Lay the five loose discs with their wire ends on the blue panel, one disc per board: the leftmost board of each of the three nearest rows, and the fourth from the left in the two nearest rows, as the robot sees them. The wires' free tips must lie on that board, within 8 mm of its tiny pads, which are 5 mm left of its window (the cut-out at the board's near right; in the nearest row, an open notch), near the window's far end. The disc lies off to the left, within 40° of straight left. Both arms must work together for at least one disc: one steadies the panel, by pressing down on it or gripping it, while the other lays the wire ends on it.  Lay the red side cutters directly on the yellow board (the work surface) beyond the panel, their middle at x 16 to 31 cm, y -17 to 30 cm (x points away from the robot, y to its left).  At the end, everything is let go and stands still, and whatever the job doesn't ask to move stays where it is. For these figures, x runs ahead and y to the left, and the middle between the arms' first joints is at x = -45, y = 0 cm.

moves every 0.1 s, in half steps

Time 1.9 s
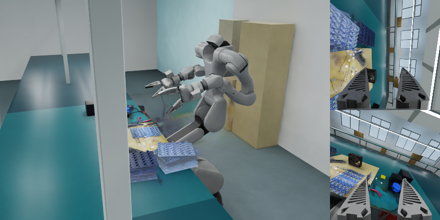C520 R468653758412536469457468584119e629619791 L492634635410533472469406488119e638646693

R500500500501498498500 L500502500498504499500
R501500498 L499502502494508498500
R499500497499494496500 L498506506491514497500e535494419
R499500496500492494500 L495508507487518495500e545488399
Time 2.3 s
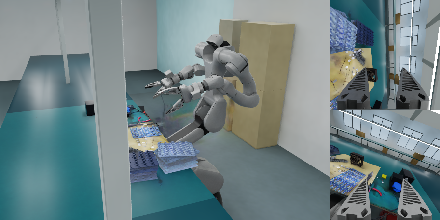C520 R468654758414538467454468583119e628620792 L492633635409533476468406492119e641645687

R496496494500492494500 L497514503481524493500
R496498492500490494500 L497514508479530493500
R496498492499486491500 L496514511477534492500
R496496492500484489500 L494512511477534492500e527454384
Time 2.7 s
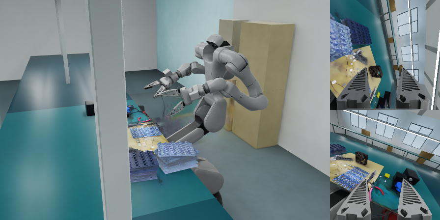C520 R468654757419543460446471579119e622628794 L492636636407535489464407511119e648641668

R493494491500484489500 L495512509475534493500e523446383
R494494487500482489500 L497518509476534491500
R494492487500482487500 L499520510476534489500
R491494488500482487500 L497514509477534492500
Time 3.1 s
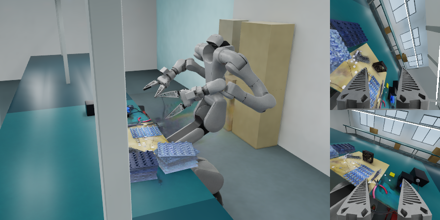C520 R468655756429551451434477572119e606641801 L492639637408540505464413534119e650631648

R491492488500480487500 L495512509477534494500e487444412
R491496488500480487500 L495514507477534494500e482440415
R491496490502482488500 L499518508476534491500
R493498491502482488500 L500514506476534491500
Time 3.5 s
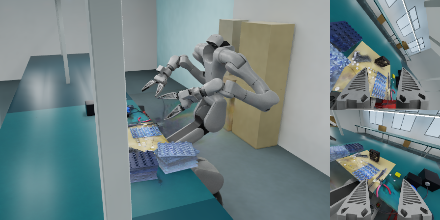C520 R468655753444559442422485560119e582648813 L491642639414547521472423558119e646620630

R492498493502480488500e410488568 L498510506477534492500
R494498494500480487500e417476570 L496510505477534492500
R492502499503482486500 L496508505477534494500
R492504497503482486500 L498510506477534494500
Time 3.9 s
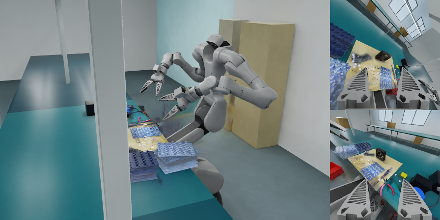C520 R468656751459564435413494549119e566644825 L491645641423555532484435574119e636610618

R493502495502482488500 L499512504476534491500
R494502494502482488500e438456550 L497510501475532493500
R494504492504492489500e442458543 L496508501477532494500
R488508498510506489500 L497506503477534494500e445420463
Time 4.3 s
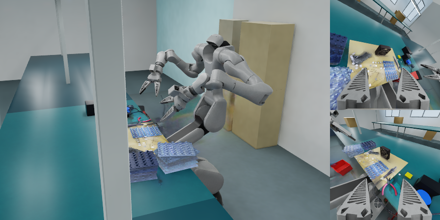C520 R467657750470568433409501542119e555638833 L491648642435565539500448585119e625600610

R494512492510514489500 L496504499475534493500e446408468
R491506488512518491500 L499510502476534491500
R493510491512518490500e446400568 L496504499475532493500
R491518497517522487500e439384570 L492498497476532496500
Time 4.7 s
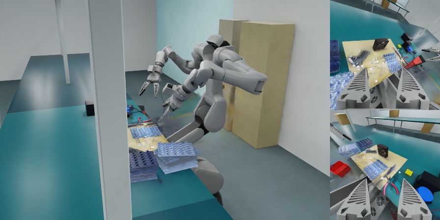C520 R466658747469572438413504549119e546631837 L492653644450575543518461590119e614584605

R494524498520526486500e430388554 L491498495476532496500
R494524498521530484500e430380547 L490494492473532497500
R492524499523532483500e430368541 L481478493472534501500
R494528500524534481500e429364532 L477472498470540500500e421508478
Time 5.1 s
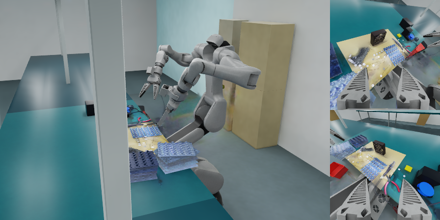C520 R465661744468578447419506558119e538617843 L494658643463584540533472590119e603577603

R492532504524536481500e429368519 L475472506470542500500e416488480
R490534505524534481500e432378505 L474472508472544501500e417468487
R490532505522528485500e433412491 L473470503472542501500e422460491
R483518500518520492500 L475468504474538501500e429464498
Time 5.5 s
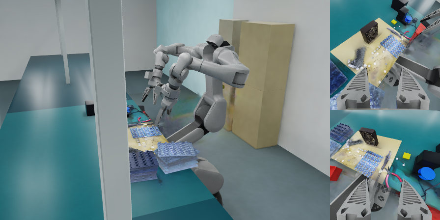C520 R468670744471589463432508573119e527599844 L493661644476591534554483583119e590575600

R468490489511518500500 L476472506477536500500
R463480478508520501500 L486488510478534496500
R462480476509524499500e429484468 L487492512480534497500
R464480470505522498500e431456473 L486494510480534497500
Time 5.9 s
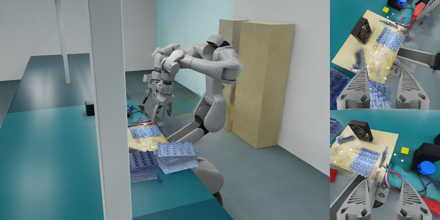C520 R467675744474593473440506580119e518600840 L492661644488597522574494567119e576569601

R464472476509520499500e438434478 L487490506487522500500e469458510
R464472481511522498500e439410474 L487490506487520500500e468454512
R466472483513524498500e426372463 L482490498483524500500
R468470489513522500500e436372466 L486492503487520500500
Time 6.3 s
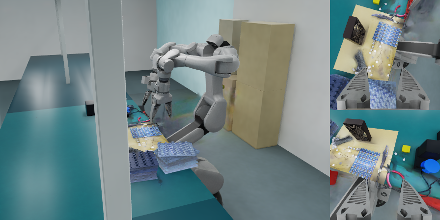C520 R467677740477594475445508583119e511596837 L491661645494599514583498556119e569562604

R467472499516522502500e436364464 L492496504488520498500
R462474510518524502500e439360463 L495504502484522496500e465458521
R458474523520524503500e448366467 L494500504488520498500e469454521
R455474531520524505500e455374467 L483488500489518502500
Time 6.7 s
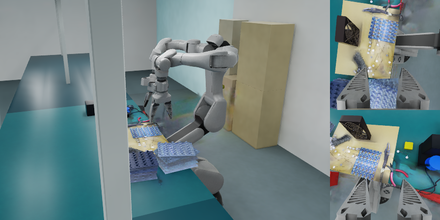C520 R469678736480596479449509586119e505588833 L492663645498600506589499545119e563557607

R449474531519522507500e460390469 L489496502487520500500
R448470520512516508500e470414472 L495502502489516496500
R457468495503506510500 L497500503492512497500e479464522
R486486491 L496498501496506499500e490470516
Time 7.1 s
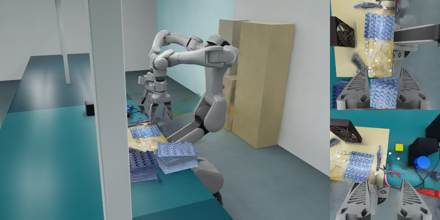C520 R463675740477597489458500591119e499573829 L492664645501600499594499535119e558552611

R497498497 L485486499
L494494500
hold
hold
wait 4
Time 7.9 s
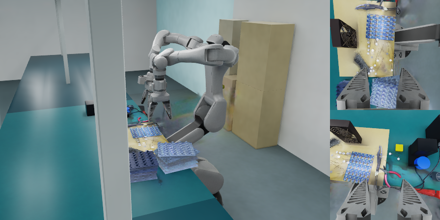C520 R462675739476597489458500591119e499573828 L490663645500600499594500535119e557550611

R499508502500502500460 L494510504499504502460
R497516501500504500460 L489520507499510502460
R497528501500504500460e491486490 L483540513500518500460
R497536501500504500460e488482485 L479556516501522498460e465500519
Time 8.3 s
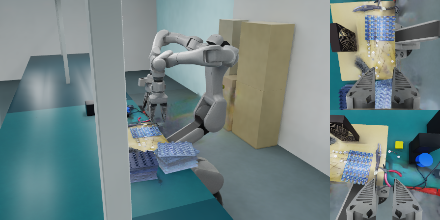C520 R463679740478597490461501592066e498572828 L488666646499600498596502528066e556552612

R487530495501504503462 L476566519501524498460e459502526
R491536497501506503486 L465558521499526502472
R497540501 L472556520500524500487
R501542503501504498500e487488483 L483566517501522498500
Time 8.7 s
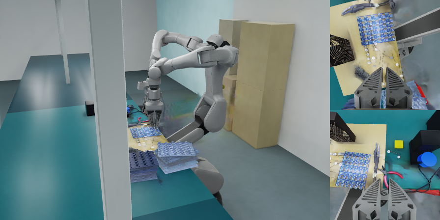C520 R462686740476597491465500594027e496572825 L481679650499600499600501510012e547554617

R499542502501506498500e483480477 L485568514501520498500
R491530497 L489566513501518498500e467520522
R497518497 L495540509500510500500e476504519
R502518501 L497528508
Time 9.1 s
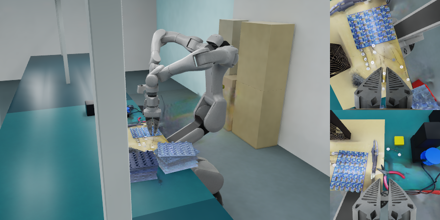C520 R461692739476597492467500594027e493570822 L479689652499600499600501500012e542558620

R500520500e489480483 L497530503
R502520501e488474481 L503538503
R493506495 L504532501
R496508499 L504526501
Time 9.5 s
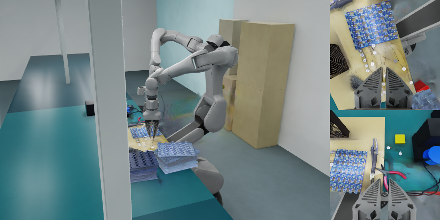C520 R461695739476597492467500594027e492567819 L478694652498600499600502500012e541560620

R500508500 L504520501
R502508501e493480485 L503516499
R500508500e492476482 L503516499
R493502495 L503518499
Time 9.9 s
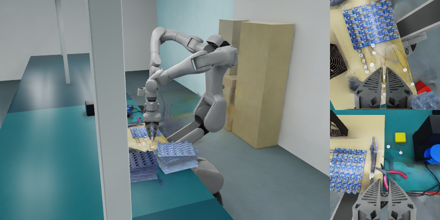C520 R461696740476597492467500594027e491565817 L478696653499600499600501500012e540561621

R496504499 L504518499
R502506501 L504516499
R504508501 L503514499
R502506501e496490492 L503512499
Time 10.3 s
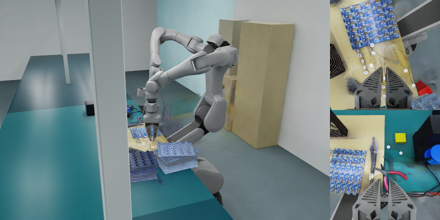C520 R461697739476597492467500594027e490565816 L478698652499600499600501500012e539563621

R502504501e496490492 L502508501
L502506501
L503506499
L503504499
L503504499
L503504499
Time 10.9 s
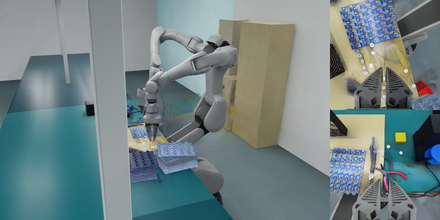C520 R461697739476597492467500594027e490564815 L478699652499600499600501500012e539563621

hold
hold
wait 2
R500510500500502500500 L500508500
R500520500500504500500 L500516500
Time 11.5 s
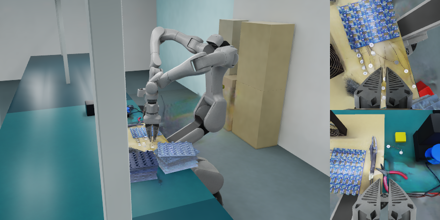C520 R461698739476597492468500595027e490564815 L479700652499600499600501500012e539564621

R500524500 L501518498
R500522500 L500516500
R498516499500502500500 L500512500
R498514499 L500510500
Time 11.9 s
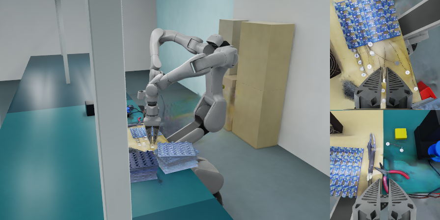C520 R461702740476597492469500595027e489566814 L479703652499600499600501500012e538565621

R499508497 L500506500
R501506498
R499502497499500502473 L500502500500500500494
R498502499499500502473e498492493 L500502500500500500494
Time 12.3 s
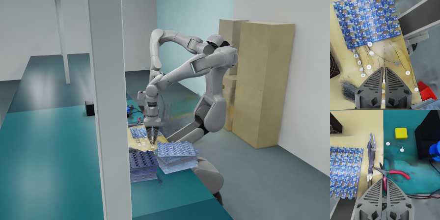C520 R461703739475597492469500595013e488567814 L479704652499600499600501500004e538566621

R499502502500500500488e498492493
R499500502500500500488 L498500499500500500505
R499502502500500500488
hold
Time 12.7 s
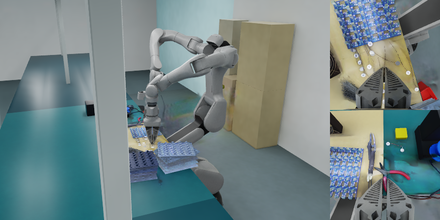C520 R461703739475597492469500595013e488566813 L479704652499600499600501500002e538566621

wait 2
R499488502 L502494501
R499474502 L502488501
R499448497 L500480500
R499430497 L500474500
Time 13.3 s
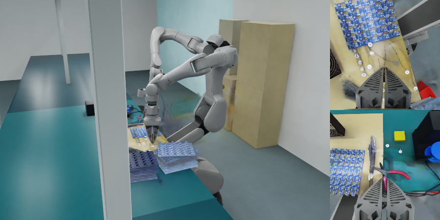C520 R461699740476597492469500595013e489563814 L479702652499600499600501499002e539565621

R496450494 L500480500
R477466475 L499484510
R465468456 L500482519500496500500
R459470454 L500482523
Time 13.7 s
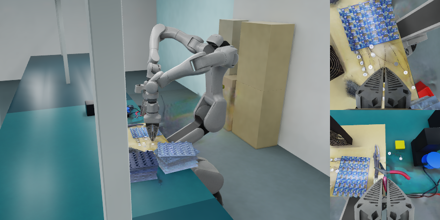C520 R456689734475596492470500595013e489559811 L479699655499600499600501500002e539563622

R459488454 L499486525500494500500
R457500448 L498492529500492500500
R456504446 L499494533500492500500
R471506462501496498490 L502498524
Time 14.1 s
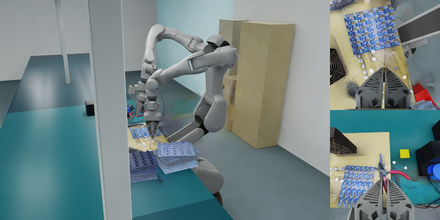C520 R446688724475596492469500595013e484560802 L479697660499600499600501505002e537563624

R472506460 L501500526500494500500
R465504449 L501500534500492500500
R457502442e481536451 L502500541501492498500
R472504460e486534467 L503500529
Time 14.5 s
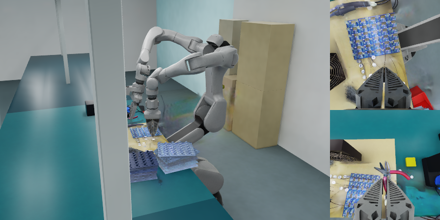C520 R439687715475596491468501595013e482563794 L479697666499600499600501509002e534564626

R474512467 L502500524500496500500
R464506453 L501500528500494500500
R458504440 L503500533500494500500
R473504456e493538459 L502502524
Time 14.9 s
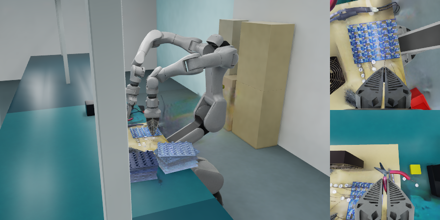C520 R430688706475596491468500595013e479569783 L478697671499600499599501512002e532565629

R473508456e495546460 L503504522500494500500
R464516457501498498490 L502504524500492500500
R464514453 L503504522499492497500
R478508460 L503504516
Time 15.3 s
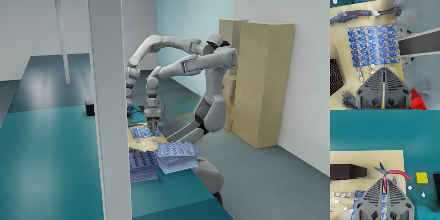C520 R423689699475597492468500595013e479576775 L478698675499600499599501516002e530567631

R489518471e505542463 L502504511
R492526476e504548470 L501506509
R494534487 L501506509
R497526486 L501504509
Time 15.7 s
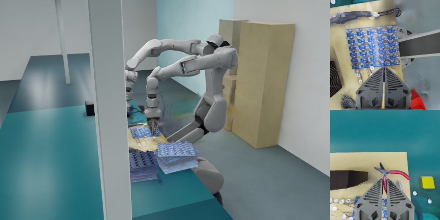C520 R420694694475597492468500595013e480583769 L479699677500600498599501516002e529568633

R497518484 L502504507
R500510489 L501502504
R501508490 L501502503
R501508490e504522489 L499502502
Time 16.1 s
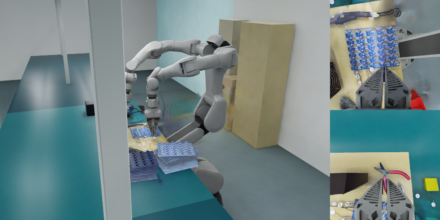C520 R419696692475597491468500595013e481586766 L479700678500600498599501516002e528569633

R501510492e505524491 L499502502e498490506
R502516501 L499502502e498488506
R501512498 L496500501
R503510492 L497500501
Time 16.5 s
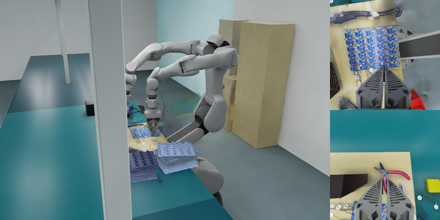C520 R418698692475597492468500595013e481589765 L479701678500600498599501517002e528568634

R503506492
R504502495
R503500497
R503500497
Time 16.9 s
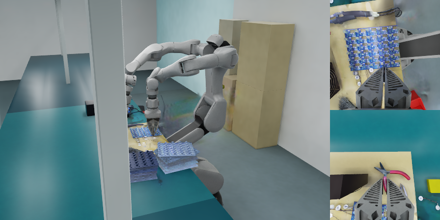C520 R418699692476597492468500595013e482590764 L479701679500600498599500517002e528568634

hold
R501498496
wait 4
R500510500 L500504500
R500518500 L500508500500502500500
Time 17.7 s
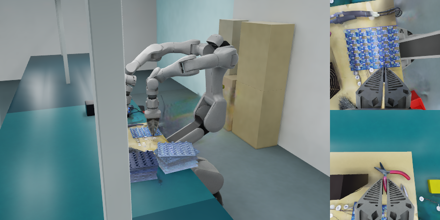C520 R418699691476597491467500595013e482590764 L478701679500600498599501517002e528568634

R502520501 L502510501
R500518500 L502510501500504500500
R499512502 L500508500
R499508504 L500504500
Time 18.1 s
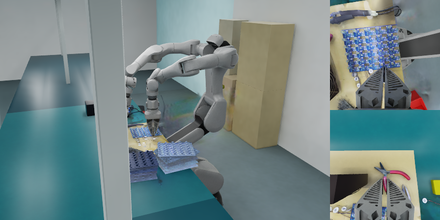C520 R419702691476597491467501594013e482592763 L479703679500600499599501515002e528569634

R499504504502500501516 L500502500500500500512
R499504504502500501516 L500502500500500500512
R501502503502500501514 L500502500500500500507
R501502504
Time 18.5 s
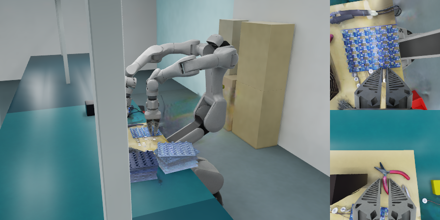C520 R419702691476597491467500594027e482592763 L479703679500600499599501515012e528569634

hold
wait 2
R498488499 L500494500
R498476499 L500486500
R506456500498498499500 L501476492
